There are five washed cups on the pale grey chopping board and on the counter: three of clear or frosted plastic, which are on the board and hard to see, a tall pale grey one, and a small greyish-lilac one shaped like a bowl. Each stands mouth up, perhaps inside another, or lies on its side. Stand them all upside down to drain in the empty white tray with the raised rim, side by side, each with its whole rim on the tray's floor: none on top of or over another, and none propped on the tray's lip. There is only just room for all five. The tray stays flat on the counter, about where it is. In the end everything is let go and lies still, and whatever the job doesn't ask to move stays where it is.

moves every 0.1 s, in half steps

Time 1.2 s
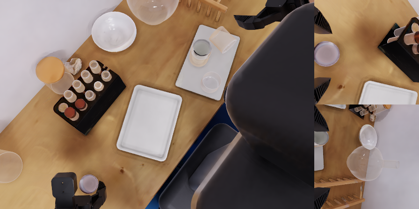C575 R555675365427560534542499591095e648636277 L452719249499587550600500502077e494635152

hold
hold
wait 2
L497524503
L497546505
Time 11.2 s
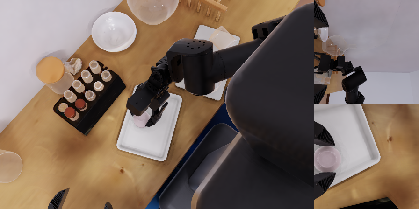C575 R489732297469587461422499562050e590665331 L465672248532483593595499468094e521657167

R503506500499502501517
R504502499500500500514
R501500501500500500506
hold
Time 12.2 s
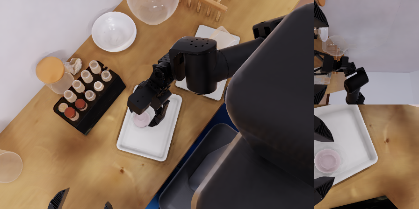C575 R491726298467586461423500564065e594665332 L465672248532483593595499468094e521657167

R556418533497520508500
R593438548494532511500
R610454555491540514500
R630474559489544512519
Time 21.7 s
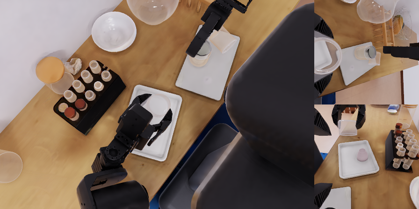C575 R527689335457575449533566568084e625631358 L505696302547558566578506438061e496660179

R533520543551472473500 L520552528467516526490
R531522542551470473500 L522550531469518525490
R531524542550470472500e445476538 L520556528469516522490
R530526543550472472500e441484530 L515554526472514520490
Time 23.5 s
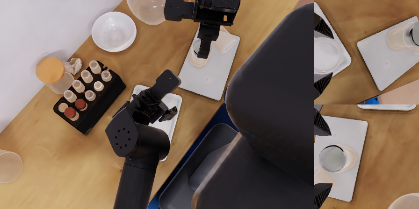C575 R538712352500600500516500599084e606629367 L511727311537587534566501425061e486665208

R500542497e493508498 L500546497
R500530497e494498502 L500534497
R501514501501500499461 L501516499499500501514
R503504500501500499461 L501506499497500500513
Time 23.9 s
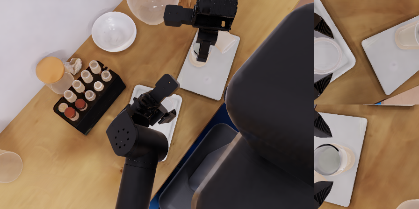C575 R539717352500600500516500599069e605630367 L510732311537587533566501425065e487666208

R500500500500500500467 L503500500499500499511
R499500499500500500485 L500500500500500500505
R499500499500500500488
R499500499500500500488
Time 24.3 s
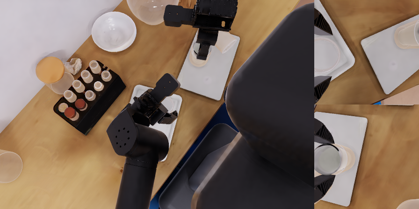C575 R539717352500600500516500599058e605630367 L511732311537587533566500425073e487666208

R499500499500500500488
hold
R500476500 L500478500
R500454500 L500454500
R497416505 L495424497501492486500
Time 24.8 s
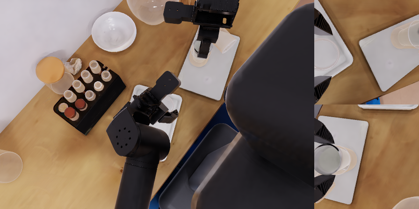C575 R539710351501600499516501599058e606627368 L511726310539586533566498425073e486665207

R497390503500500503490 L488408492502484472500
R478402482500488527490 L475414487501476459500
R463424458500478548490 L474426483499472450500
R463444437498472555490 L466436480497470449500
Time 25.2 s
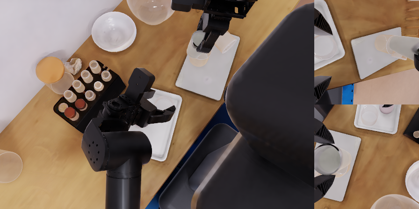C575 R533693346478598497506504600058e615617369 L508709307557572540574476437073e488665202

R463454437498472555490e589418483 L467438481500470449500
R467462433497472554490e580392482 L471442483500468449507
R472468432497472554490 L473446481499468448507
R478476426494472551490 L471446483499470448506
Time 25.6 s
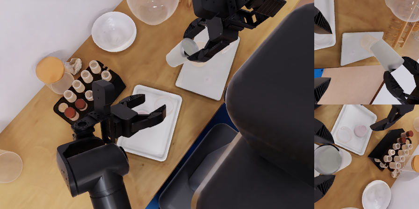C575 R524685336444583490487503599058e629600366 L504698304569551551572452450077e494667198

R480480427494474548490 L470448481498470446500
R479484431494474551490 L469450480498470446500
R476486431494474551490 L469450480499470448500
R477488438493476549490 L470450481499468448500
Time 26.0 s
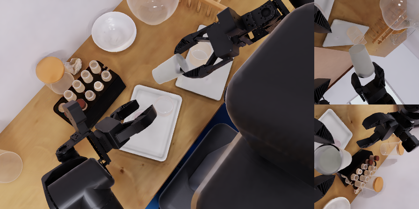C575 R516678321418551472465495594058e632600364 L497686300571521567555423466080e503669198

R470484439494476551490 L470450481498468446500
R469486444494478551490 L471448480499470448500e541508507
R468484443494478551490 L470448481500472449500e541506510
R472488453496480544490 L470460481500476457500
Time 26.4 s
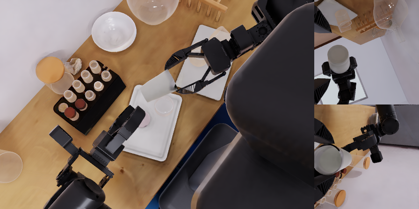C575 R509673308412517456453482587058e630619361 L492675297560497580529408475080e511671200

R474490462496482538490e490602458 L477466486499478463500
R482494476498488528490e492576461 L478480485497482473500
R487496488499496520490 L482486486497486479500
R493498495499498508490 L489496491498494489500
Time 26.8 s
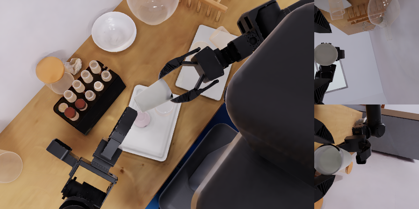C575 R506672303414501449450475583058e627633355 L489670295550488586515404478080e512670195

R496498498 L496502496e495496488
hold
hold
hold
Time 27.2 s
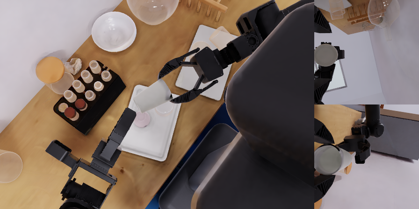C575 R506672303414500449450475583058e627634355 L489671295550488586514403478080e512670195

hold
L519500510
L536500522500500497500
L548496527
L547496525e520498490
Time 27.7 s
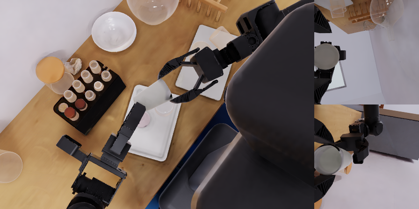C575 R506672303414500449450475583058e627634355 L495671299549487586513403478080e516671196

L537498521e506494476
L528504513
L515502505500500500460
L504498502500500500460
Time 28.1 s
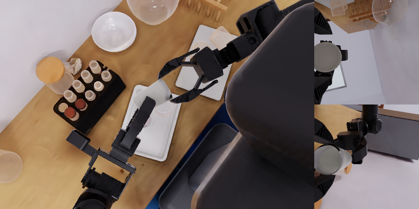C575 R506672303414500449450475583058e627634355 L500671301549487586513403478067e518670194

L501498501500500500463
L499496501500500500479
L499498501500500500487e493498495
L499498501500500500487e493498493
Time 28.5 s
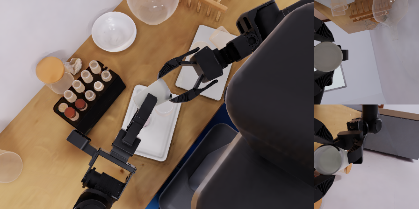C575 R505672303414500449450475583058e627634355 L500671301549487586513403478051e518670194

L500498500500500500487
R501500499500500500524
R501500499500500500524
R500500500500500500520
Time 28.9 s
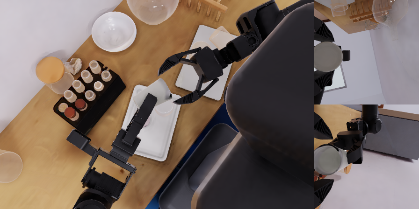C575 R505672303414500449450475583076e627634355 L500671301549488586513403479051e517670193

R501502501500500500508
hold
hold
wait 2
R515500508 L479502489
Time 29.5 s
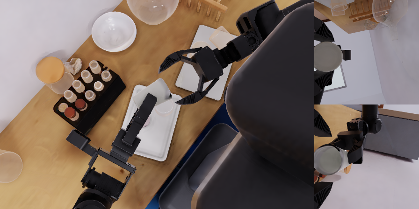C575 R506671303414500449450475583081e628633355 L499671301549487586513403478051e515669192

R527500516 L458502476500502503490
R546508534503502495500 L449518481498510525490e405478459
R557512546502504490500 L452534491497520545490e375464456
R556528560504510475500 L477540504497526554490
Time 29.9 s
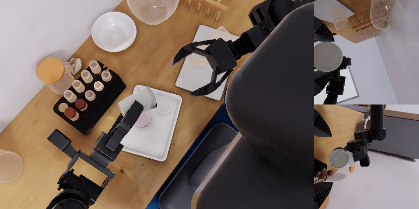C575 R515674310413506451451476584081e631623358 L490676298558500581531408478051e499665187

R551542570507516462500 L492540518497528556490
R543544566507518456509 L504538523497528556490
R536546562506518455509 L504536526497528556490
R532544557505516458507 L508536527497528556490
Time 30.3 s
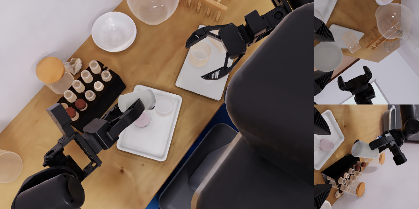C575 R524684325414535463457487589088e633604363 L490685302567528569561425472051e483659189

R531544556505516458500 L510536529498530558490
R526542557507518456500 L511536530498530558490
R524540557508518458500 L511536530498528558490
R521542557507516459500 L511538530498528558490
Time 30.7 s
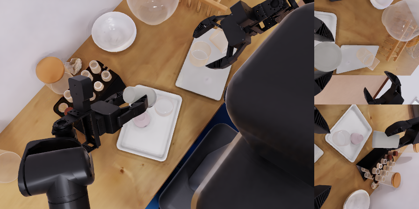C575 R530694337426563477466496594089e631593364 L491694307561557555579454460051e473655196

R521546557507518459500 L511540530497530556490
R518546554507516462500 L511544530497528556490
R514544549506514465500e494526505 L511546530498528555490
R509542540505512472500 L514546525499526547490
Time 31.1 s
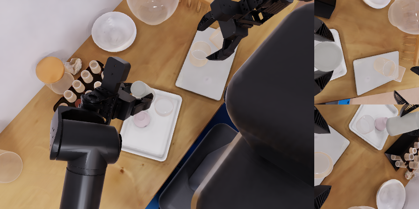C575 R535705348444582487477499597089e631595365 L493704313543579543582486445051e466651206

R505542533504510478500 L507548523497522542490
R502536520502506487500 L505544514498514528490
R495524512 L504540510499508517490
R500514506 L497524505499502508490
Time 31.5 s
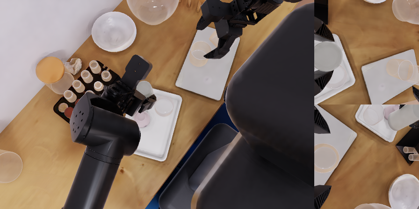C575 R536711352450586491480499598089e631603365 L494712315532586539578499438051e464650212

R503506500 L501506504
L497498505
L497498505
L497498505
L496498504
L497498503
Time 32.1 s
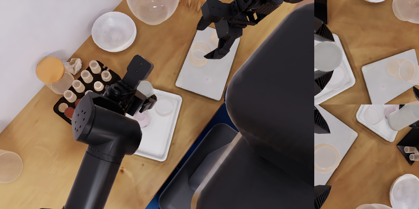C575 R536712352450586490480500598089e631605364 L494713315531587539578500438051e464650212

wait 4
R503528497500500497500 L494524500
R507554496 L490548501
R507568496 L496564493
R504568499 L502566493
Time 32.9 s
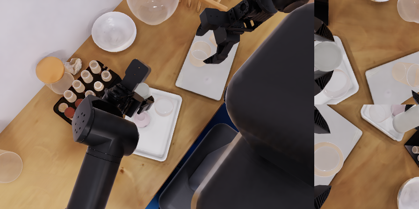C575 R537722351451587491480499598089e631613362 L492721316531586540578501438051e466652212

R501552499 L505552493
R503538500 L505540493
R500518503500502500464 L504520496499500499514
R500508500500502500464 L504508496499500499514
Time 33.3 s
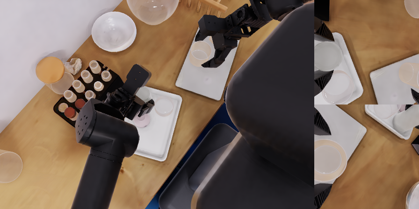C575 R537728351452587491480500598076e631619361 L492727316531587539578500438055e467653212

R499500501500500500469 L504502499499500499512
R499500501500500500486 L503502497499500499505
R500500503500500500489 L503502497
R500502503500500500489 L502504496
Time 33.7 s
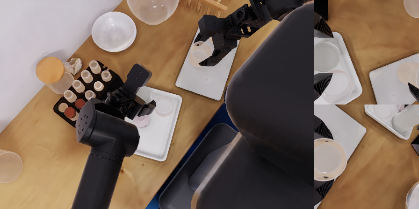C575 R537728351451587490480500598065e631619361 L493727316531586539578500438064e467653212

R500502503500500500489 L500504497
hold
R500476500 L501486499
R499452499497502500490 L501472499
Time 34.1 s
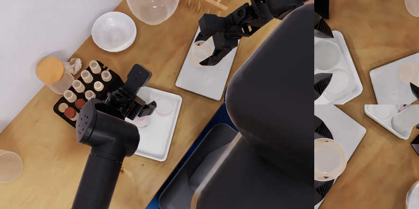C575 R537727351452587490481501598065e631618361 L493727315532587538578499438064e467653212

R480422478477506507490 L497448500503500500500
R466408458460512512490 L496434498506500498500
R459414451451516514490 L498418491519500488500
R457428445444516515490 L498414480530500479500
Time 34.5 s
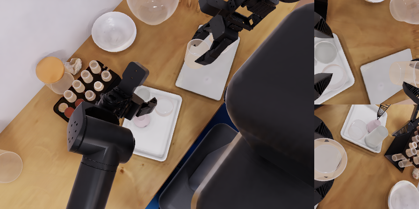C575 R530709342443576469489530595065e631608364 L494712314538581546578499437064e465650204

R458440446444518515490 L495422467534500475500
R458446452444518515490 L498428467534500472500
R458450444441518515490 L496434466533498474525e528486408
R458452446444520515490 L495436467533498474525e530488420
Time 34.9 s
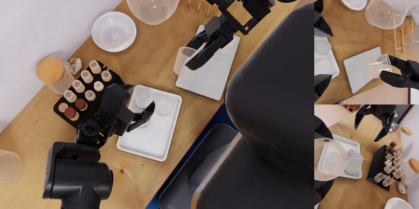C575 R521697330431552450496566575065e631612362 L494696308552558563577500437074e468647185

R459454445444518515490 L499440466534498472520
R459456445441518515490e511572467 L494444466533498474509
R458456446441518515490e511580458 L497448463531498472500
R458454446441518515490 L496446466531498472500
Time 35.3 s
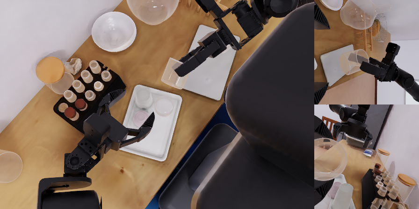C575 R513687319420521444495591542065e632626356 L494682302560528574578500437089e473644174

R458454446443518514490 L498450464530498473500
R458456444441518515490 L496448466531498475500
R461456444441518515490 L496454469528498475500
R461458447443518514490 L497458473527500476500e537526497
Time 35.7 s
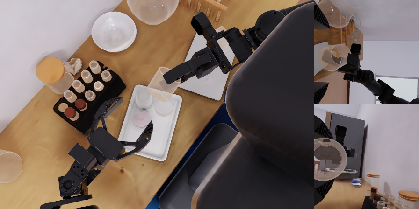C575 R504678308412490453487599502065e631640345 L494671295563500577577500437089e479646171

R466462453450516513490 L500466479522500483500e534524499
R471468459455514510490e493558429 L497470484519498486500
R479476470468510507490e495542443 L498478489513498488500
R486482481478508506490 L498486491509498492500
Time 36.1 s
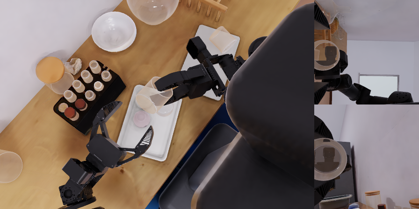C575 R499672300410473466480595476065e630651334 L494665292562484577578500437089e483649171

R492492494490504504490 L499492496
hold
hold
hold
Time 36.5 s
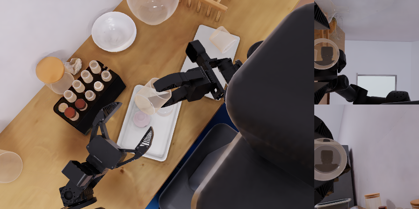C575 R498671299410471468479594474065e629652332 L494665291562483577578500437089e484650171

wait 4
L510510518
L521522535500500497500
L530524543
L533522543
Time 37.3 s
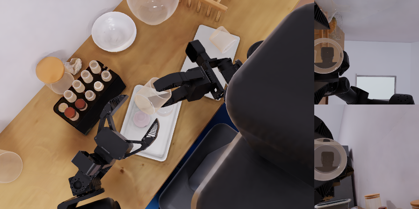C575 R498671299410471468479594474065e629652332 L498668298561482577578499438089e487655176

L526514533
L520510522
L509506510499500501463
L504502504499502501463
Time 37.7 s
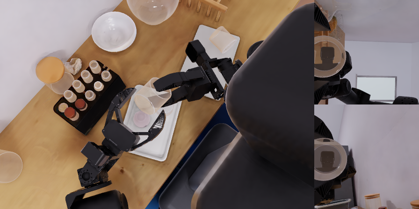C575 R498671299410471468479594474065e629652332 L501670302561482577578499438078e488657179

L503498500500502500467
L503500500500500500481
L501500501500500500488
L501500501500500500489
L501500501500500500489
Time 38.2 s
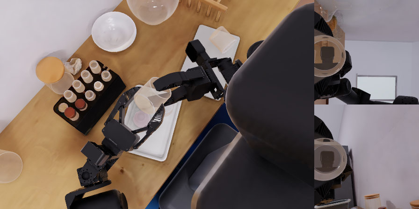C575 R498671300410471468479594474065e629652332 L501670302561482577578499437064e488657179

R501500499500500500525
R501500499500500500525
R500500500500500500521
R500500500500500500509
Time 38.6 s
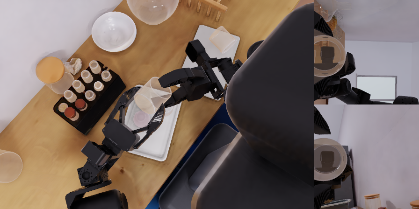C575 R498671300410471468479594474088e629652332 L501670302561482577578499437064e488657179

hold
hold
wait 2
R519508512 L492496488
R538516528 L483490478
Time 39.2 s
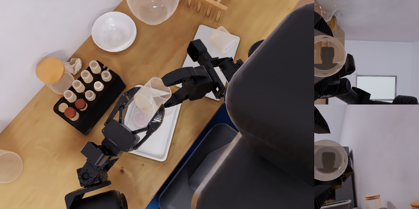C575 R500671301410470468478594473089e631649333 L501670301562482577578499437064e487656178

R563536553515506487500 L472494463493500504490
R579546569530512476500 L467500454487498509490
R582546566542514469500 L477518459475496517490e479444443
R577542560546516465500 L491534468466494522490e478438445
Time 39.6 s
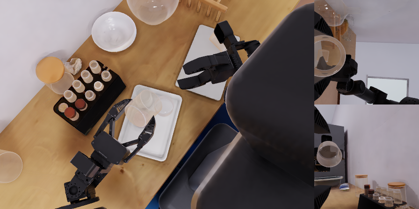C575 R515681314404494472494600498089e641633342 L495672294561498579579497439064e483647169

R572536557546516465500e540390534 L503540476465496523490
R571536552548516463500e524398533 L508544482464496526490
R569536554548518463500 L512546487464496526490
R568534549545518463500 L515546490465498523490
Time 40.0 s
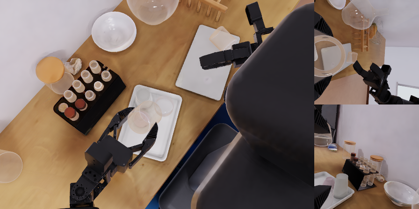C575 R529689327404527489522592532089e645613350 L496682291555530578582496443064e477637163

R565534546545516463500 L516546491465498523490
R564536545545516463500 L516546494466496525490
R565538546545516463500e504488499 L517546495466496525490
R566538551548518463500 L519548497466496525490
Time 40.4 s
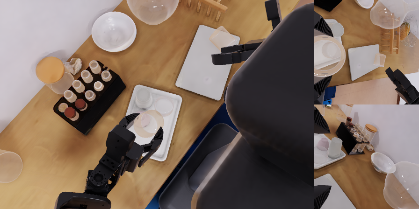C575 R542696337415551514549567556089e643606354 L499694289544559568585497448064e474635165

R566536559549520465500 L520546501467498524490
R564540561546520465500 L521548500466498522490
R560542562546518465500 L518546503470496521490e506564564
R557544562549518465500 L518546503475498520490e506558567
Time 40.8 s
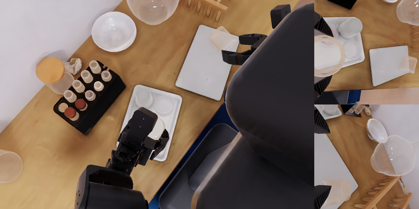C575 R556704349434561544570529565089e651611342 L501706288530580552587499451064e474646176

R549544558543516470500e529552427 L517546501479498513490
R541542552536516474500 L514544501482500510490
R524538543525510483500 L506538500490500506490
R508536530513506491500 L504528499
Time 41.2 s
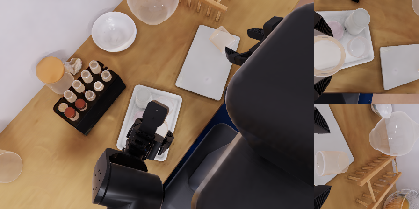C575 R563713358448559562578502563089e654620331 L503713288525586544588500452064e474652184

R502522517506504495500 L500516497
R501506507 L502508496
L500504497
L500502497
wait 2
R496524511501498501500 L497526497499500501490
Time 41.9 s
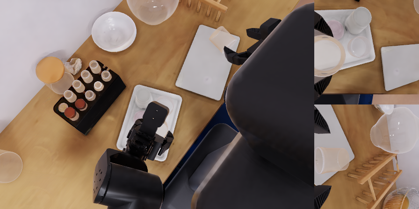C575 R562715360450559564579500562089e654623329 L503715288524586544588500452064e475652184

R492550518501494501500 L496548496
R487560525 L499562493
R484560527 L500562494
R486544520 L502548496
